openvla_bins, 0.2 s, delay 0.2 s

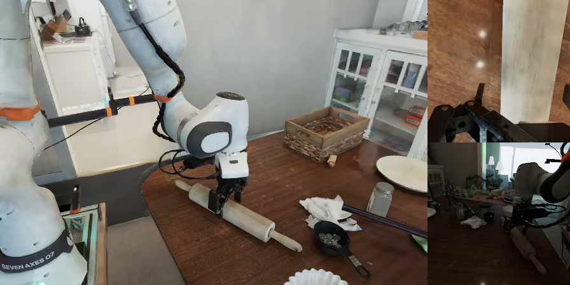R 43 195 769, 0 88 48, 63 -37 68, 89. Camera 573, -1 -88 -48

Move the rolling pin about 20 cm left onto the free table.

128 129 128 128 128 128 255
